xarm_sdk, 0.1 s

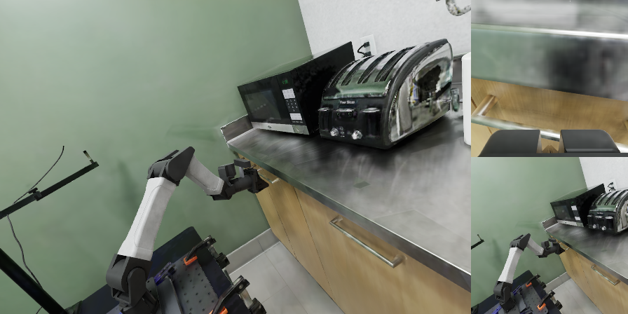R 554 251 -131, 95 2 -31, 2 -100 2, 0. Camera 168 -488 353, 36 87 -34, 79 -48 -38
arm.set_servo_cartesian([554.4, 250.6, -131.1, 177.2, -72.2, 4.0])
arm.set_gripper_position(0)

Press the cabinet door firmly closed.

arm.set_servo_cartesian([565.5, 242.9, -125.4, 178.1, -73.5, 1.1])
